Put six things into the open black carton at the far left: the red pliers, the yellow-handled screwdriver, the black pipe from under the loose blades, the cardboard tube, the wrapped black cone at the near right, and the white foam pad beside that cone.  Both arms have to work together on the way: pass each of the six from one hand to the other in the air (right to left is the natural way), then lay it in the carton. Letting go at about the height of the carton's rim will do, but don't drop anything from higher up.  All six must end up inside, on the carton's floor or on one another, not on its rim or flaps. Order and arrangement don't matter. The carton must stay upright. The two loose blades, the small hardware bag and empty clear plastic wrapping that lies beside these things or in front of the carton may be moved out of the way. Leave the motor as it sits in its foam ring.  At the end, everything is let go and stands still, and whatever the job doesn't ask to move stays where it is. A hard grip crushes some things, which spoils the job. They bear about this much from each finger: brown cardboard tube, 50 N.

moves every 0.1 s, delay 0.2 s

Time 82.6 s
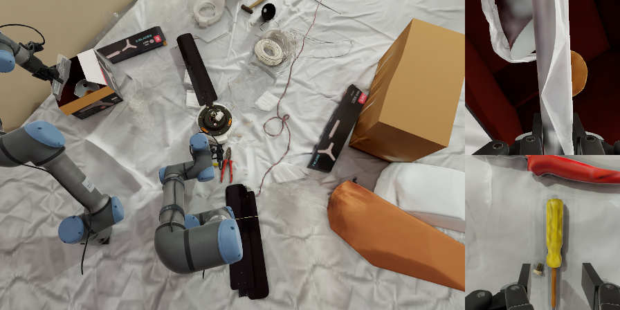C573 R467816339500600500501500400044 L283771434527596495596473500023

R501516500 L504506502
R500516499 L505511502
R500517499 L506513502
R500514500 L505511502
R500511500 L505511502
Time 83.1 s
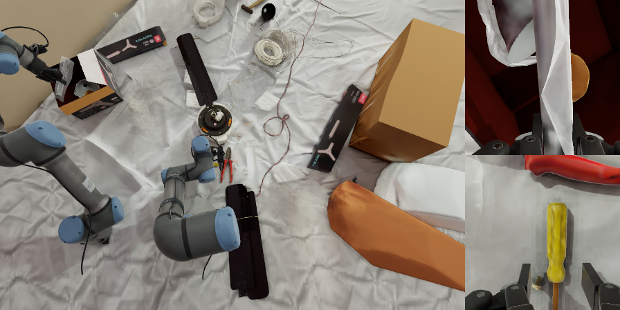C573 R468823339500600500501500400044 L284775435527596495596473500023

R500507500 L505511503
R500505499 L506514502
R500504500 L505512502
R500502500499501500460 L504507501500500500523
R500501500499501500460 L502501501500500500523
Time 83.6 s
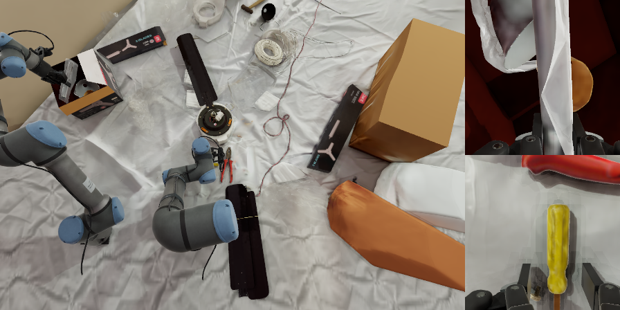C573 R468827339500600500501500400044 L286781435527596496596473500023

R500500500500501500460 L501500501500500500523
R500500500500500500475 L501500500500500500515
R500500500500500500483
R500500500500500500483
R500500500500500500483
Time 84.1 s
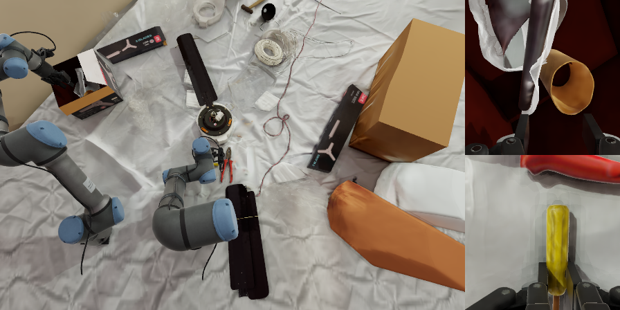C573 R468827339500600500500500400017 L287783435527596496596473500046

hold
hold
hold
hold
hold
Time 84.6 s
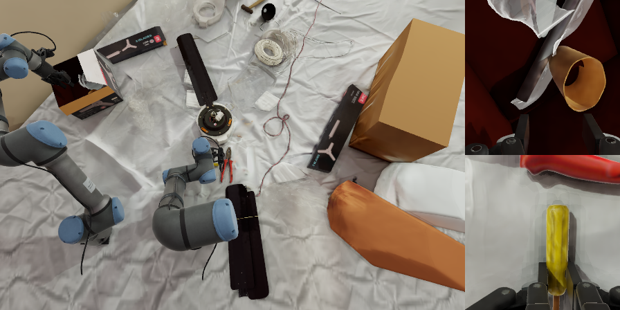C573 R468827339500600500500500400017 L287783435527596496596473500046

R496478502 L495478497
R492456503 L491457493
R479443510503493503490 L505448486500500497500
R469448513506485506490 L523456480500499494500
R461451516508480508490 L540463475501499491514
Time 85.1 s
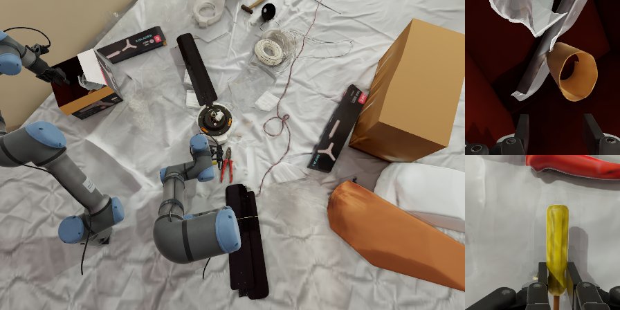C573 R466818340500600500501500400017 L286773434527596496596473500046

R460451516508480508490 L545465473501500491514
R459452517507480507490 L547466473501500490513
R458453517507480507490 L547466473500500490500
R458453517507480507490 L547467473500500490500
R458452516507480508490 L548467473500500491500
